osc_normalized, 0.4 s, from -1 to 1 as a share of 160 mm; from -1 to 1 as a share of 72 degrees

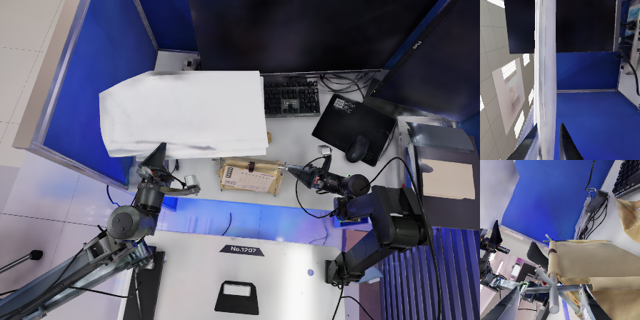R 290 -133 148, 27 96 3, 42 -9 -90, 49. L 259 200 337, 99 -10 -1, -1 2 -100, 19. Camera 71 13 906, 30 1 -96, 8 -100 1

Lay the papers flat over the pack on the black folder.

[0.001, -0.007, 0.015, -0.004, -0.013, -0.005, -0.14, 0.000, 0.000, 0.000, 0.000, 0.000, 0.000, 0.99]
